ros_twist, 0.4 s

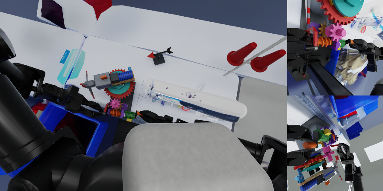R 199 83 125, 14 98 -10, 41 4 91, 19. L 152 288 140, -11 -74 -67, -96 -9 26, 15. Camera 149 58 863, 20 5 -98, 24 -97 0

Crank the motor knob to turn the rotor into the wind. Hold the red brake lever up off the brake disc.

right_twist: {linear: {x: -0.014, y: -0.001, z: 0.003}, angular: {x: 0.00, y: 0.00, z: 0.00}}
right_gripper: {position: 0.003}
left_twist: {linear: {x: 0.000, y: 0.000, z: 0.000}, angular: {x: 0.00, y: 0.00, z: 0.00}}
left_gripper: {position: 0.000}
